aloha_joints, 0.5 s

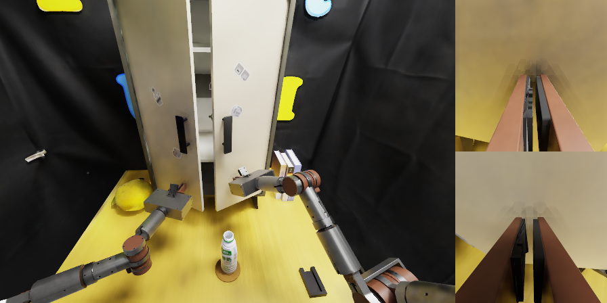R joints -56 92 79 -91 15 65 -8, 766 -34 277, 71 49 -51, 57 -82 1, 4. L joints -106 -73 143 -98 57 50 -83, 755 184 250, 96 -27 -10, -27 -96 0, 4. Torso joints 546. Base. Camera 145 2 772, 86 0 -50, 0 -100 0
[-1.848, -1.268, 2.499, -1.708, 1.001, 0.876, -1.444, 0.05, -0.973, 1.608, 1.385, -1.582, 0.257, 1.129, -0.136, 0.06, 0.546, 0.000, 0.000, 0.000]

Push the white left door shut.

[-1.942, -1.302, 2.470, -1.547, 0.986, 0.768, -1.495, 0.06, -0.890, 1.722, 1.393, -1.389, 0.026, 1.022, -0.008, 0.05, 0.546, 0.000, 0.000, 0.000]
